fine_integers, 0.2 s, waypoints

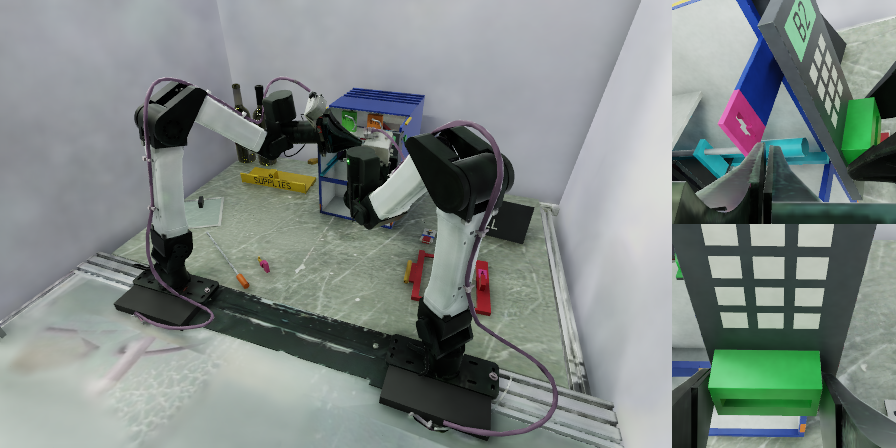R 363 -83 194, 100 -3 -2, -3 -100 0, 46. L 386 -7 271, 18 -98 9, -89 -20 -41, 0. Camera -447 -266 627, 77 29 -58, 35 -94 0
36317,-8345,19410,22295,-380,21855,4603,38606,-748,27128,10805,-13810,17064,0

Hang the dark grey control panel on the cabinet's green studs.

36496,-7936,19392,22176,-549,22137,0,38651,-761,27026,10785,-13840,17091,0
